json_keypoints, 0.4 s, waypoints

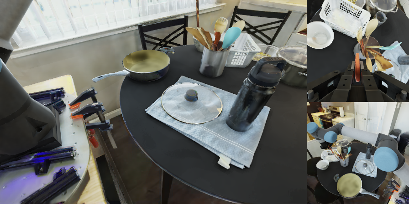R 804 296 408, 26 -38 -89, -31 -90 29, 7. Camera 206 -389 484, 32 65 -69, 88 -48 -4
{"arm": {"points": [773.1, 340.7, 515.4, 808.1, 308.1, 404.5, 799.6, 283.3, 412.5]}}

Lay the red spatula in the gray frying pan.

{"arm": {"points": [704.3, 201.2, 469.3, 708.5, 232.8, 353.1, 698.9, 214.6, 349.7]}}
